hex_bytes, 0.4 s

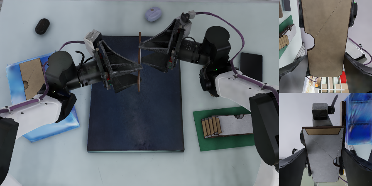R 13 666 404, -96 2 29, 1 100 -5, 64. L -10 664 341, 94 2 34, 1 -100 3, 62. Camera 880, 0 92 39, 100 0 0

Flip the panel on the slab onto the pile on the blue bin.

80E8127D28038047E902981180A7D37F480081D6AA
